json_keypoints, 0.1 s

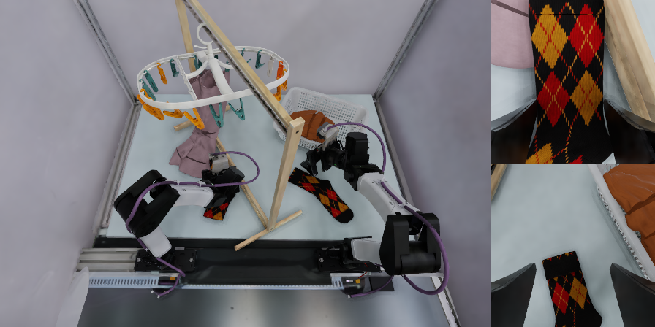R 334 -200 147, 65 60 -47, 68 -74 -2, 85. L 292 132 19, 75 12 -65, 16 -99 0, 75. Camera -185 19 967, 51 2 -86, 1 -100 -2
{"right": {"points": [256.5, -272.1, 202.9, 298.8, -161.3, 147.6, 369.5, -238.5, 145.9]}, "left": {"points": [201.3, 117.2, 96.4, 299.1, 84.9, 18.7, 284.3, 178.4, 19.0]}}

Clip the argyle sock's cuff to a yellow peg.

{"right": {"points": [256.4, -272.1, 202.9, 298.3, -161.0, 147.5, 369.4, -238.4, 145.8]}, "left": {"points": [170.6, 115.9, 99.8, 264.7, 106.4, 21.1, 254.8, 159.7, 21.5]}}
